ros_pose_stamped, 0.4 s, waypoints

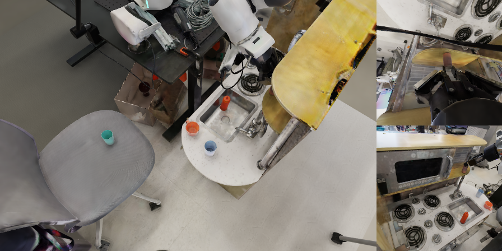R 694 -118 306, 62 25 -74, -36 93 1, 25. Camera 802 -668 934, -30 34 -89, 74 67 0
pose: {position: {x: 0.6940, y: -0.1181, z: 0.3060}, orientation: {x: -0.170, y: 0.918, z: 0.069, w: 0.351}}
gripper: {position: 0.0251}

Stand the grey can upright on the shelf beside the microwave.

pose: {position: {x: 0.7031, y: -0.1223, z: 0.3051}, orientation: {x: -0.164, y: 0.919, z: 0.063, w: 0.353}}
gripper: {position: 0.0004}
